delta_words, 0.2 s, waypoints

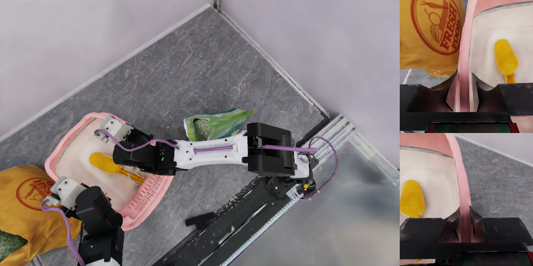R -226 684 193, -62 45 64, 62 -22 76, 13. L -348 680 -22, -79 52 33, 49 19 85, 28. Camera 801, 0 96 27, 100 0 0

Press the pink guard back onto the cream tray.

R right 2 down 4 tipright 1 close 13 L left 1 down 2 away 1 tipnear 1 cw 1 close 28
